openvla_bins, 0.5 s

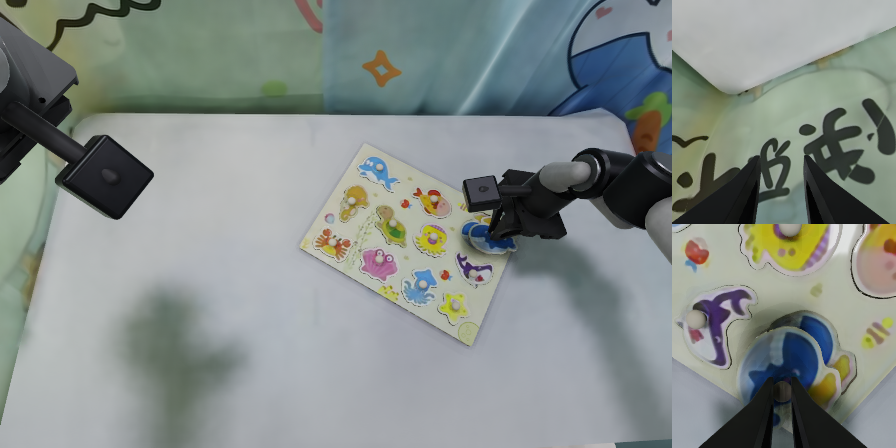R 251 13 631, -27 50 82, -6 -86 50, 11. L -260 -65 327, -43 16 89, -45 82 -36, 27. Camera 607, 6 -38 -93

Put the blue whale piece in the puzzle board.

124 127 129 127 127 127 0 128 128 128 128 128 128 80
